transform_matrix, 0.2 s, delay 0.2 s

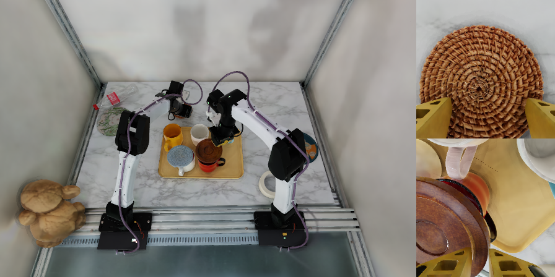R 272 -70 151, -9 15 -98, 47 -87 -18, 14. L 545 110 18, 47 -16 -87, -33 -94 -1, 59. Camera -189 -13 951, 52 -1 -85, -1 -100 0
right matrix: 0.879 0.467 -0.094 0.272 0.476 -0.867 0.148 -0.070 -0.013 -0.175 -0.984 0.151; gripper: 0.014
left matrix: 0.818 -0.332 0.469 0.545 -0.293 -0.943 -0.157 0.110 0.494 -0.009 -0.869 0.018; gripper: 0.059

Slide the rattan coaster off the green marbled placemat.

right matrix: 0.886 0.454 -0.095 0.277 0.463 -0.874 0.148 -0.065 -0.016 -0.175 -0.985 0.142; gripper: 0.000
left matrix: 0.748 -0.428 0.508 0.547 -0.357 -0.904 -0.236 0.045 0.560 -0.005 -0.828 0.012
